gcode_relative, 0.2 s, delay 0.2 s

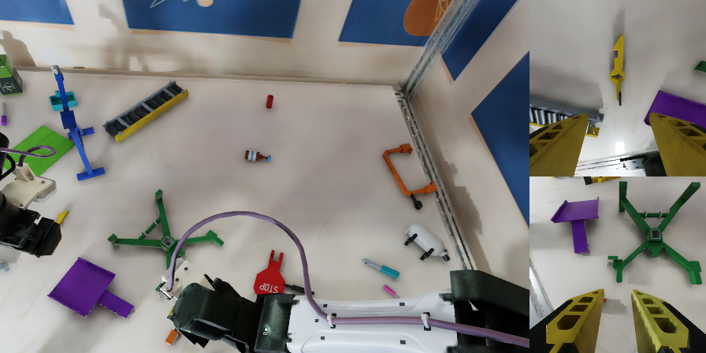R 149 48 46, 41 52 -75, 78 -62 0, 33. L 262 334 63, 0 0 -100, -30 -95 0, 76. Camera -1 -2 699, 53 -14 -84, -8 -99 12

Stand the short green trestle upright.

T1 G91 G1 X5.2 Y6.9 Z-8.8 A-0.2 B0.1 C0.0 S34.0
T2 G91 G1 X0.0 Y0.0 Z0.0 A0.0 B0.0 C0.0 S76.2
